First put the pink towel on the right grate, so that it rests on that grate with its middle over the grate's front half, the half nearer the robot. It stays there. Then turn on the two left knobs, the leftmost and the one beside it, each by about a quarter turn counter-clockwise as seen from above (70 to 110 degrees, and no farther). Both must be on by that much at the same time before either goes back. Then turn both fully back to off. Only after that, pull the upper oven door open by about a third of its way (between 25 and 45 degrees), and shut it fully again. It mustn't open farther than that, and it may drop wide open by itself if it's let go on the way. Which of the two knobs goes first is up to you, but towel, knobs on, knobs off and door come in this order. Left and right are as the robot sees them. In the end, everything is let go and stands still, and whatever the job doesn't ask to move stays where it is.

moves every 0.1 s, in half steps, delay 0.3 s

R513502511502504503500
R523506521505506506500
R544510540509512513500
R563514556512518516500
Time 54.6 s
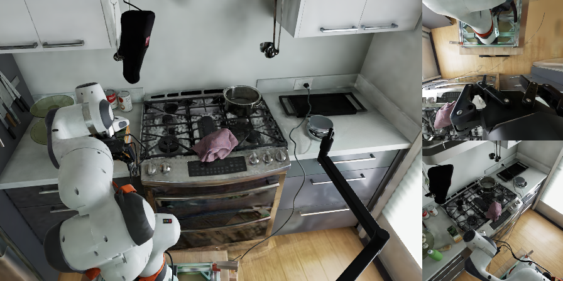C541 R416702430513598483401512495088e446636328

R574516560515518517500
R580516563516518518500
R580518563517518517500
R582518564519520519500
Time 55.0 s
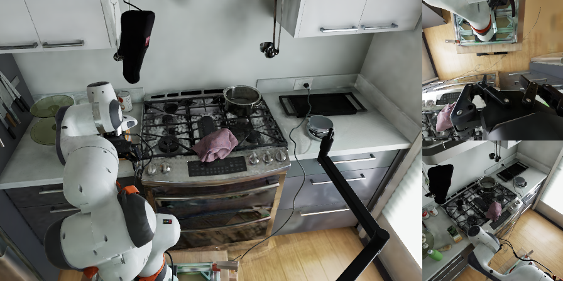C541 R421704435506599486400507502088e446636329

R582518564519520519500
R582518564519520519500
R582518564517520520500
R557514548511512515500
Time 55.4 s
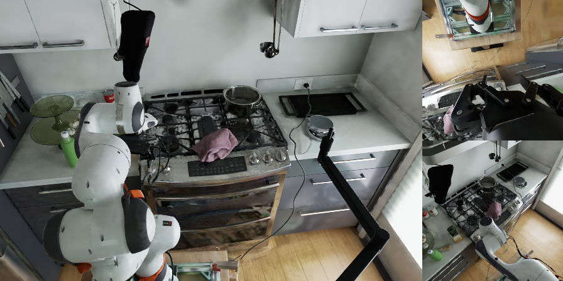C541 R432706444495600493401496513088e445636329

R555516549511514515500
R557516555512516516500
R566518563515518521500
R553514548512514516500
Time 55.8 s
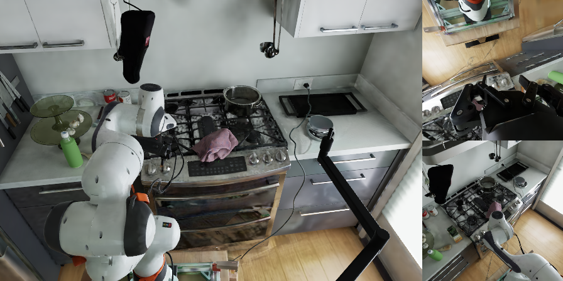C541 R443709452487599502403487522088e445635331

R557516550511514519500
R560516555513516518500
R570516563515518521500
R580518565517520523500
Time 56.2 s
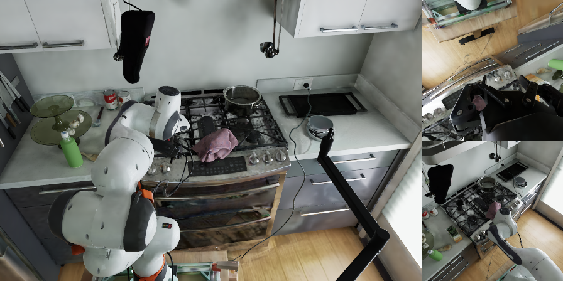C541 R451711459480597509407478529088e446633335

R584518568517522523500
R582516569517522523500
R583514570515522521500
R587514572517522520500
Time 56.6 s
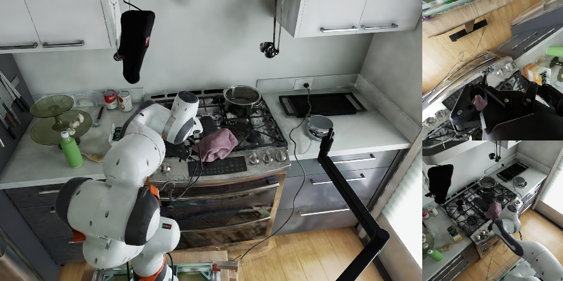C541 R460713466471594519413466536088e448631339

R586514571517520520500
R586514571517520520500
R587516572515522521500
R583514570516520518500
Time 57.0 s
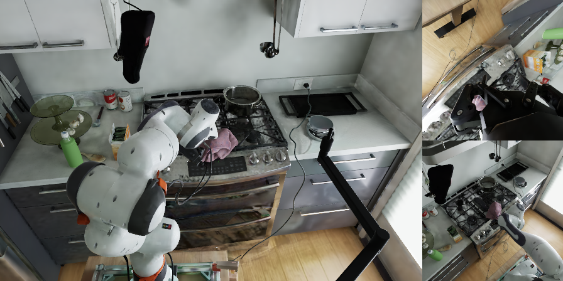C541 R471716474464588531422454542088e451628347

R587516572516520518500
R590516573516522518500
R588516570516520518500
R592518569516522518500
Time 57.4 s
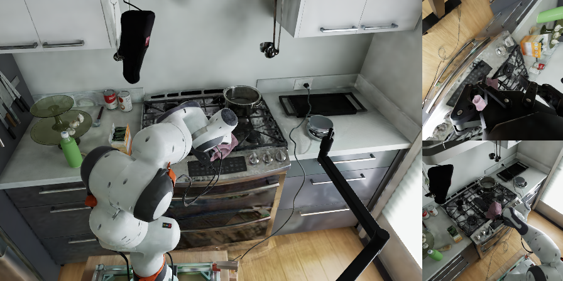C541 R482719482458580542434441546088e455626356

R592520569516522518500
R586518564515520517500
R589518564515518517500
R588516562515518517500
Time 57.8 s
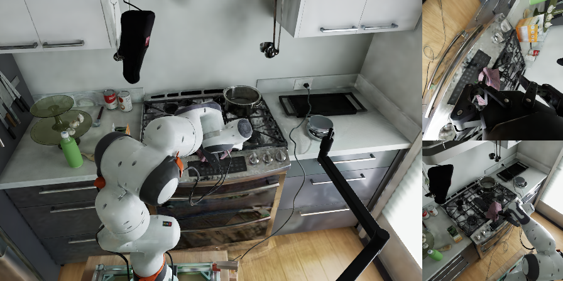C541 R494721490456571554447430548088e458626367

R585516559513518515500
R566514546510512510500
R557512540508510507500
R552508537508508507500
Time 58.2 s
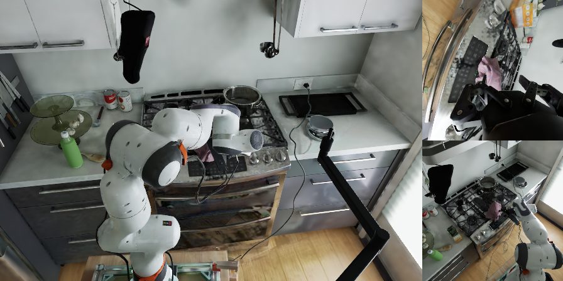C541 R504723497455562565461421548088e459626380

R551504532510508507500
R549504526509506506500
R544504523508506504500
R539502519506504505500
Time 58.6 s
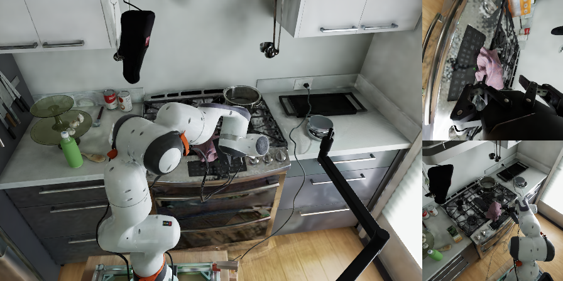C541 R511725503457557570468418547088e460628390

R534500520506504505500
R533500518505504504500
R533500518507504502500
R529498516507502502500
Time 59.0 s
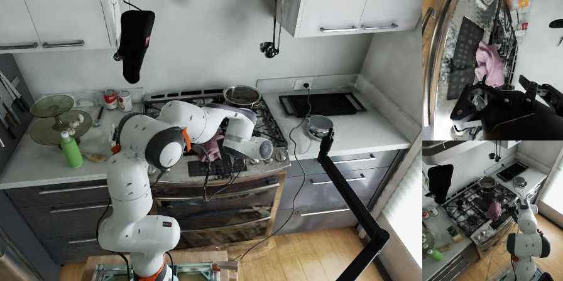C541 R515727505457553573473415546088e460630396

R522498513
R520496510
R516496508
R514494509
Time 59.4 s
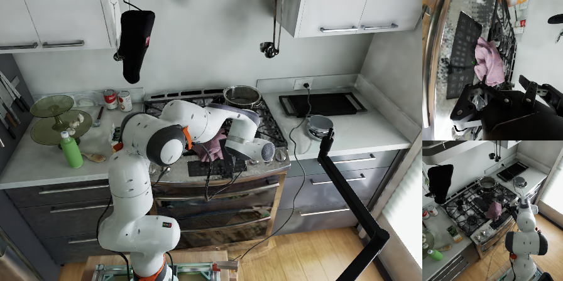C541 R517727506458551575476414545088e461631399

R513492508
R512496506
R508498504
R504500502
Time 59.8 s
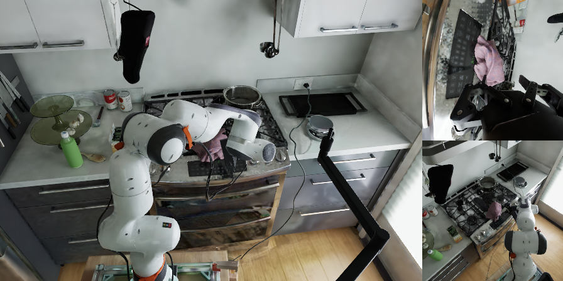C541 R518727507458550575476414544088e461631400

hold
hold
hold
hold
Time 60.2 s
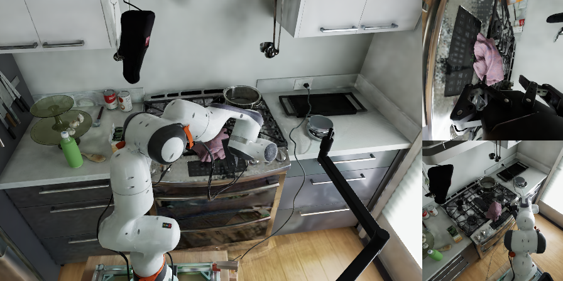C541 R520727507458550576476413544088e461632402

R496514505500502500500
R497528512
R492556523500506500500
R490578530497506500500
R491580529497506500500
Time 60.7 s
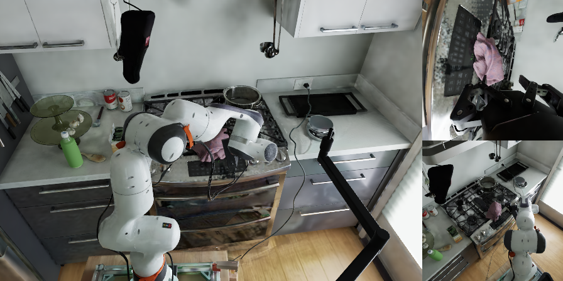C541 R520727508458549576476413543088e461632403

R491576531496506498500
R494560532498506497500
R495546534498504497500
R498532528498504497500
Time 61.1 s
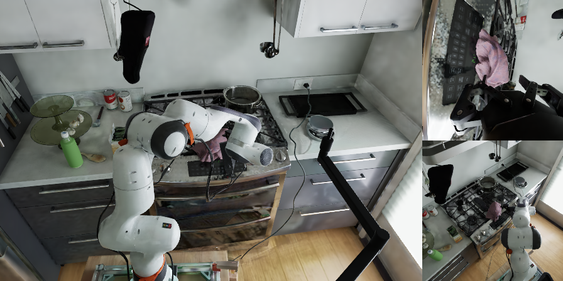C541 R518736512459548577478412543088e461635409

R499526526496504495500
R501520522496504495500
R500516520
R499514518
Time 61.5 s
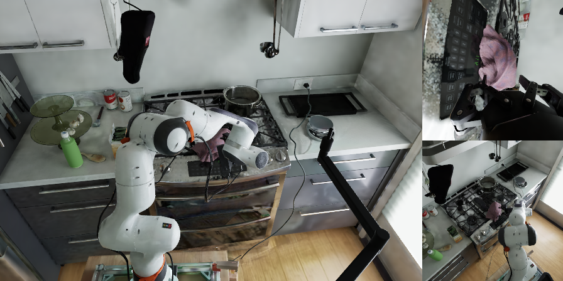C541 R516743516459548578479413544088e461639414

R499514518
R497514520
R499514518
R499512513
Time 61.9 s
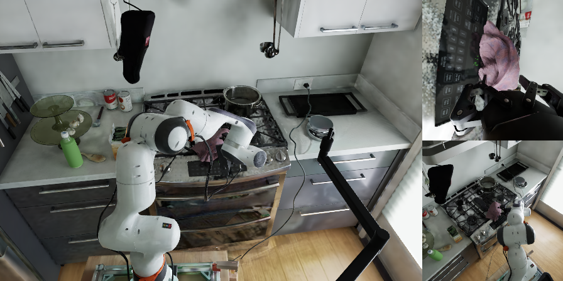C541 R515744519460549578479413544088e461640416

R501508509
R502506506
R504504505
R504504505
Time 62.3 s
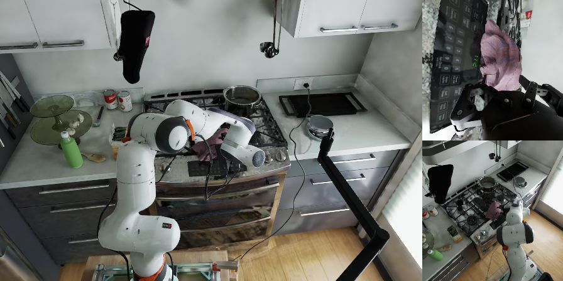C541 R514746521460549577479413544088e461641418

R504504505
R501502504
hold
hold
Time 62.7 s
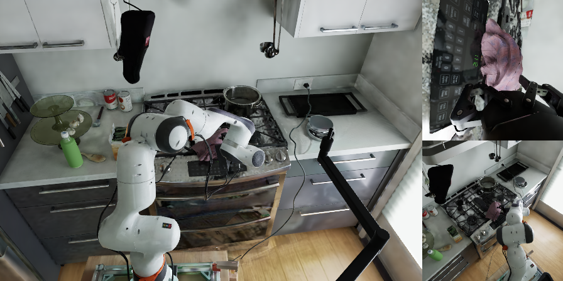C541 R514746521461549577478413544088e461641418

hold
hold
hold
hold
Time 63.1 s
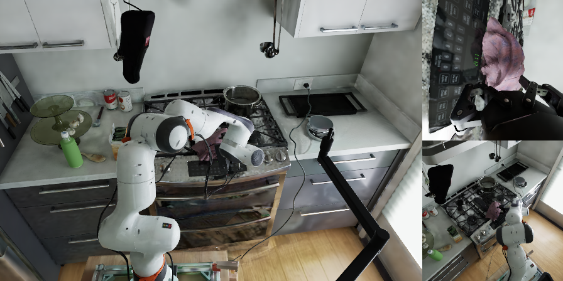C541 R514747522462550577477414545088e461641418

hold
hold
hold
hold
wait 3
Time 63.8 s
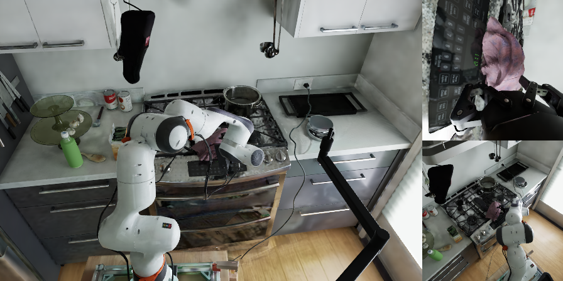C541 R514747522462551577477414545088e461641418

hold
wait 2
R499502496501500502460
R499502496501500502460
R499502496500500500460
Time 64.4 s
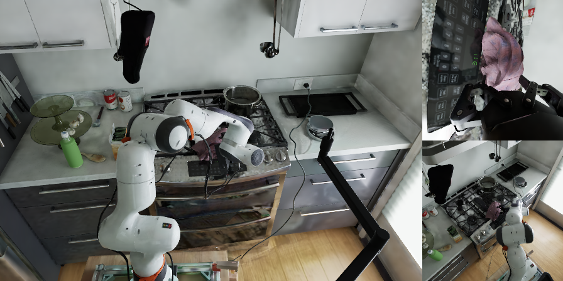C541 R514746522462550578477414545088e461641418

R498502497498500501460
R495508496498498501460
R494516495498498501460
R494520495497498500460
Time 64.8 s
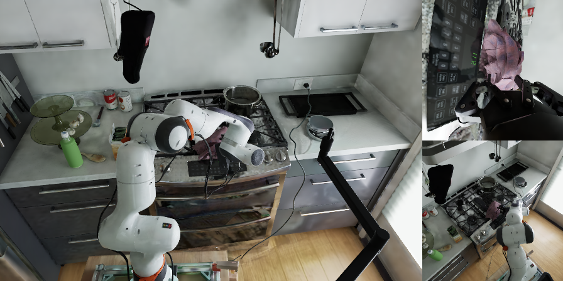C541 R515745522462550578478413544062e461641417

R494524495496498501461
R493522498496496501466
R492522499497496500466
R492522499497496500466
